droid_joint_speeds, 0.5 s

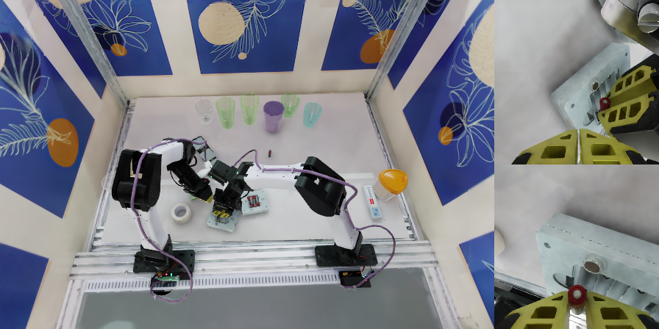R joints 61 119 83 -36 -25 74, 154 123 42, -24 44 -86, -19 -89 -41, 9. L joints -12 106 61 -68 36 35, 201 160 59, -42 -51 -75, -47 -59 66, 0. Camera -203 24 971, 52 -1 -86, -3 -100 -1

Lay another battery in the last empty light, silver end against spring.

[0.00, 0.00, 0.00, 0.00, 0.00, 0.00, 0.77, 0.00, 0.00, 0.00, 0.00, 0.00, 0.00, 1.00]
